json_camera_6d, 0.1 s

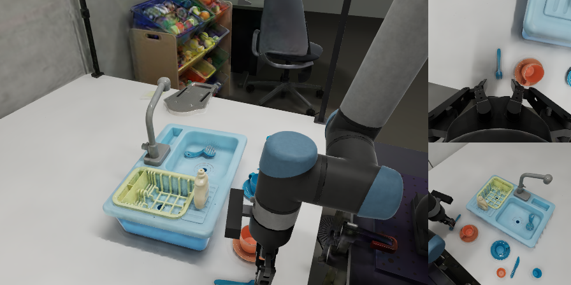R 93 243 618, -5 80 59, 13 -58 80, 58. Camera 642, 0 -81 -59
{"arm": {"position": [0.093, 0.243, 0.618], "rotation": [-0.990, -0.119, 0.076, 0.132, -0.583, 0.802], "gripper": 0.058}}

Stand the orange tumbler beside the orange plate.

{"arm": {"position": [0.092, 0.232, 0.633], "rotation": [-0.989, -0.118, 0.085, 0.138, -0.583, 0.801], "gripper": 0.058}}
